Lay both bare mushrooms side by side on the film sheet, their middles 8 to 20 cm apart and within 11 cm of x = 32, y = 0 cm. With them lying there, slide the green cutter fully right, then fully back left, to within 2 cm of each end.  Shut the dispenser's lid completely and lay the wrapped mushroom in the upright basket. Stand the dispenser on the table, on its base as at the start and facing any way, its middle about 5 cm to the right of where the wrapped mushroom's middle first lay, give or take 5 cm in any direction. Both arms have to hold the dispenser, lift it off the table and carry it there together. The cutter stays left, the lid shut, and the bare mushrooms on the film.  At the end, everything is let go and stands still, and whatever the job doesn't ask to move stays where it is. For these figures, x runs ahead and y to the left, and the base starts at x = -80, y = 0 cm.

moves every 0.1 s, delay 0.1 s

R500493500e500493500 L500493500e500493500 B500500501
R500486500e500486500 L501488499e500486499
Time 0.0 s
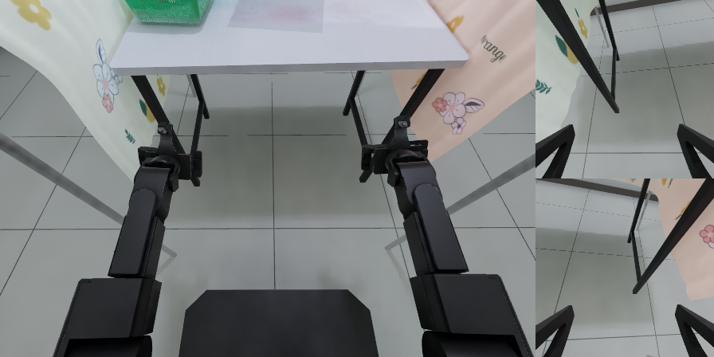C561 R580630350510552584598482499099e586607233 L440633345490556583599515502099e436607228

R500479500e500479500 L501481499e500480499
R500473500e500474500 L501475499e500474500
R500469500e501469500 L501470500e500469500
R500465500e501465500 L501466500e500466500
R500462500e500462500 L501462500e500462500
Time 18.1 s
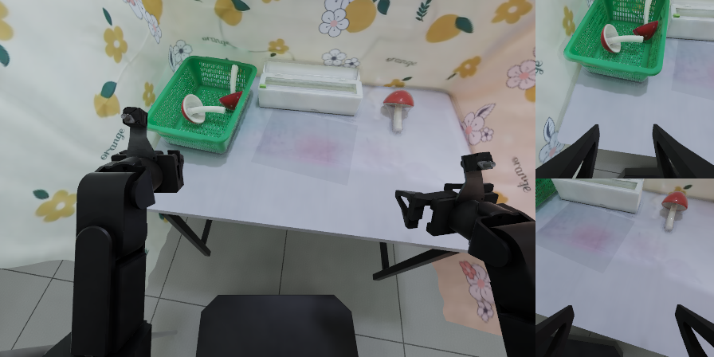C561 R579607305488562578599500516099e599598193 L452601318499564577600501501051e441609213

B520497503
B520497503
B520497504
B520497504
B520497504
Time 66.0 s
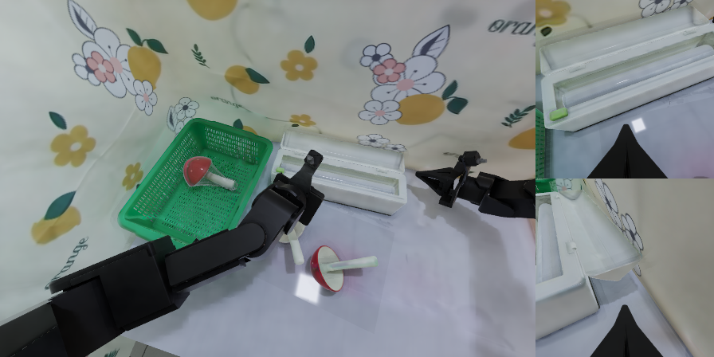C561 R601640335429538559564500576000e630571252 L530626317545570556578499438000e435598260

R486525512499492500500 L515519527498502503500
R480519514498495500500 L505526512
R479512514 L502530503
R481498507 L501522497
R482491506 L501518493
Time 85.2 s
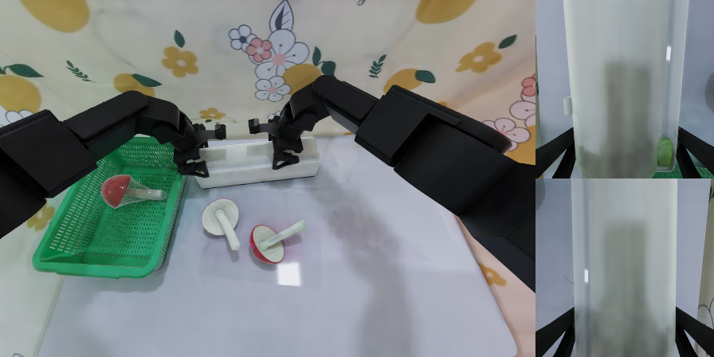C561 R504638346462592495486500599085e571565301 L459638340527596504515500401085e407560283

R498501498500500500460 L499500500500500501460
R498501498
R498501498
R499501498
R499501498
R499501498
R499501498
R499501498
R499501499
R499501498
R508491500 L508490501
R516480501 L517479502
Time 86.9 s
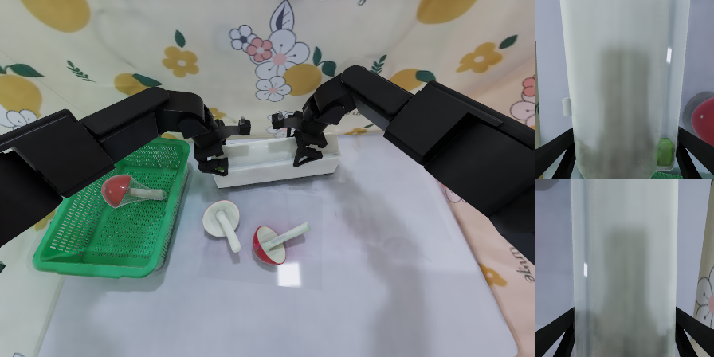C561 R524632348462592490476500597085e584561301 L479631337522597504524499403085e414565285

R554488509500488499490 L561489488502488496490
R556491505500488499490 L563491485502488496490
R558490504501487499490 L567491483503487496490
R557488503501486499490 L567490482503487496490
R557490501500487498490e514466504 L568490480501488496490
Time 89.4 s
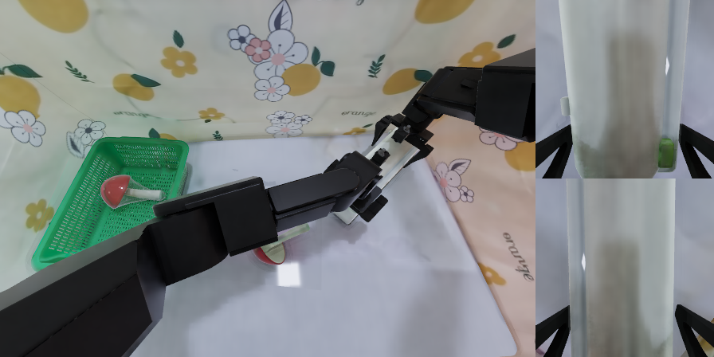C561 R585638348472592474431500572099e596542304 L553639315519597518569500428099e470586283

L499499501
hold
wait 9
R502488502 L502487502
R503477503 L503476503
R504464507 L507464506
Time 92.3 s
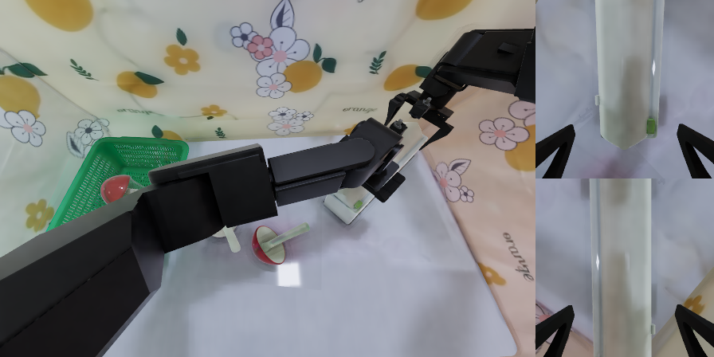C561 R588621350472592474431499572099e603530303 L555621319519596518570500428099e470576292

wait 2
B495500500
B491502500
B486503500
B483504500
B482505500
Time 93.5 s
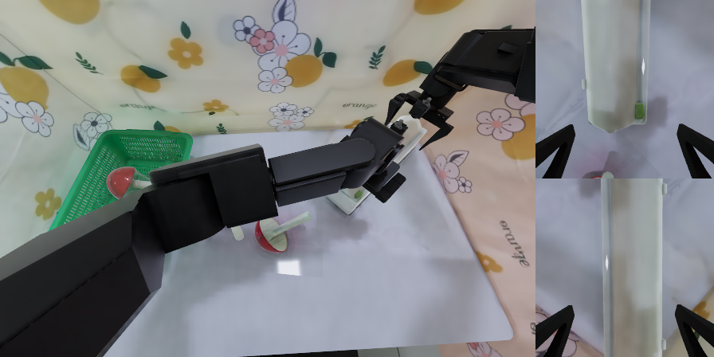C561 R588621350472592474431499572099e603530303 L555621318519596518570500428099e470576292

B482506500
B486505500
B491504500
B495503500
hold
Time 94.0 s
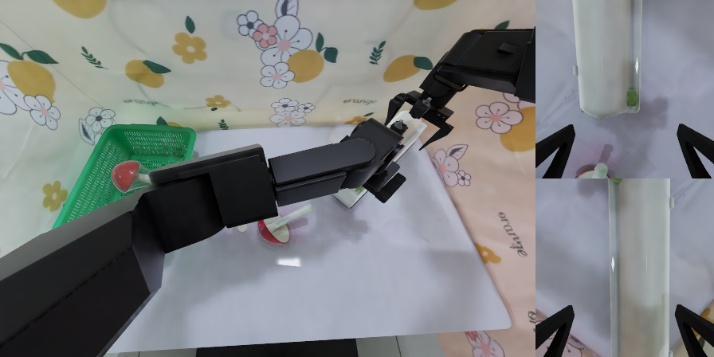C561 R588621350472592474431499572099e603530303 L555621318519596518570500428099e470576292

hold
hold
hold
hold
hold
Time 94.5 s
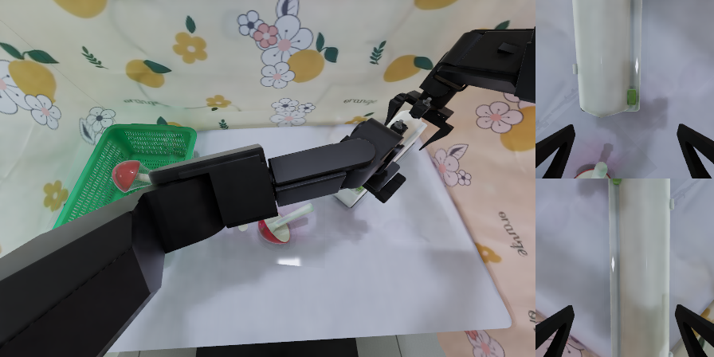C561 R588621350472592474431499572099e603530303 L555621318519596518570500428099e470576292

hold
hold
hold
hold
hold
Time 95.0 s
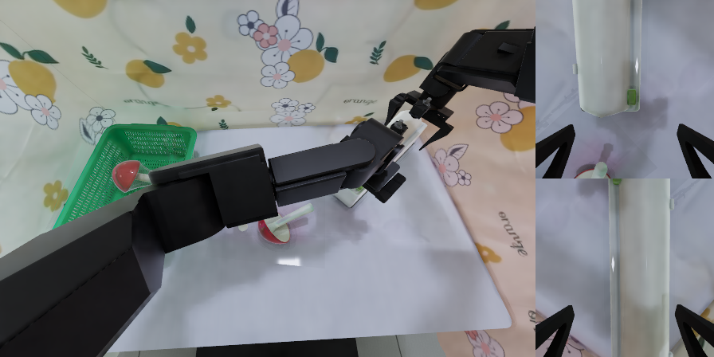C561 R588621350472592474431499572099e603530303 L555621318519596518570500428099e470576292

hold
hold
hold
hold
hold
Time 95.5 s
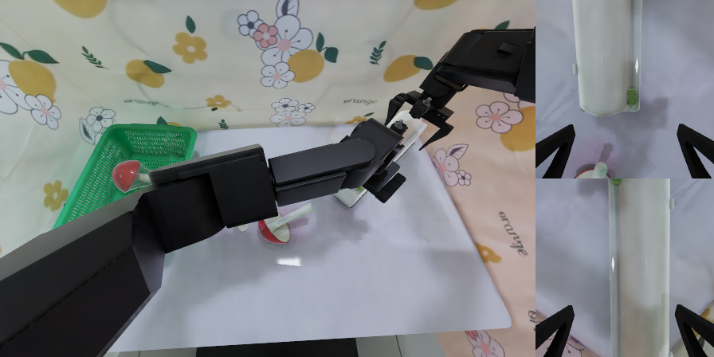C561 R588621350472592474431499572099e603530303 L555621318519596518570500428099e470576292

done
